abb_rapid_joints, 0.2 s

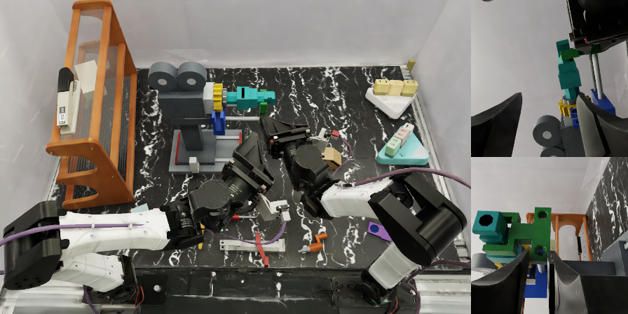R joints 40 92 33 60 26 90, 370 -48 201, 97 25 2, 1 1 -100, 20. L joints -69 74 40 32 -34 103, 247 -9 276, 81 -59 -4, 11 22 -97, 58. Camera -172 -4 921, 52 4 -85, 2 -100 -4
T_ROB_R: MoveAbsJ [40.1,92.3,33.2,60.0,25.5,90.1], vmax, fine, tool0;
T_ROB_R: g_MoveTo 19.9;
T_ROB_L: MoveAbsJ [-69.1,73.7,39.9,32.0,-33.6,102.8], vmax, fine, tool0;
T_ROB_L: g_MoveTo 57.6;

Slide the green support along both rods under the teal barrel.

T_ROB_R: MoveAbsJ [40.1,92.3,33.2,60.1,25.5,89.9], vmax, fine, tool0;
T_ROB_R: g_MoveTo 0.0;
T_ROB_L: g_MoveTo 58.0;
